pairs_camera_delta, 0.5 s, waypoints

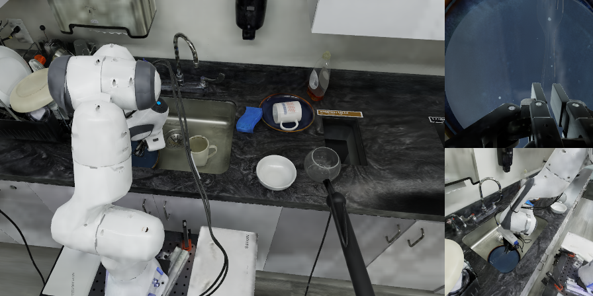R -341 12 1301, -39 46 80, 29 -77 57, 13. Camera 944, 0 -63 -78

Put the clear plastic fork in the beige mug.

position x=-2 y=+3 z=-21 rotation rx=-2.2 ry=+0.0 rz=-0.2 grip=-13
